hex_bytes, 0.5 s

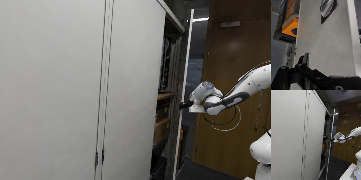R 427 232 1181, -10 64 76, -99 2 -15, 87. Camera 641, 1 9 100, 100 -8 0

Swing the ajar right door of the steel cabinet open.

8DA1856F586E7FA856012
